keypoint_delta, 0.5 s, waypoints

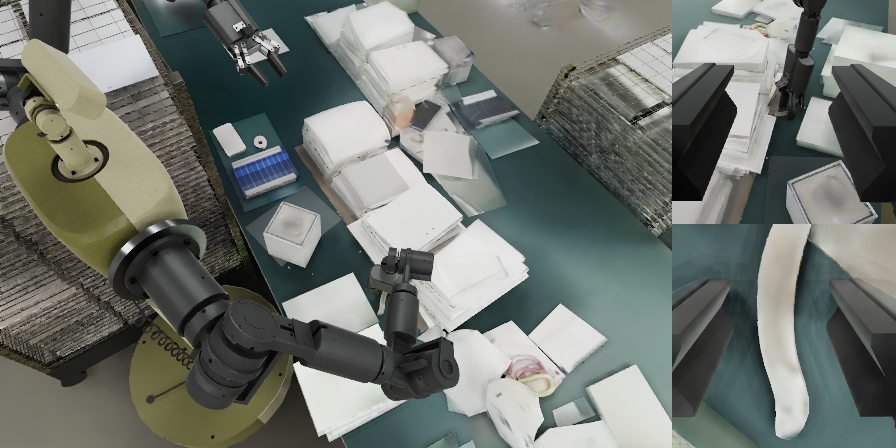R 146 1218 505, 6 98 17, 93 0 -36, 39. L -152 697 843, 62 43 -66, -73 -1 -69, 40. Camera 1235, 0 85 52, 100 0 0

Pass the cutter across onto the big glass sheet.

R500505499496500504504500501 L500500500497500497503500503
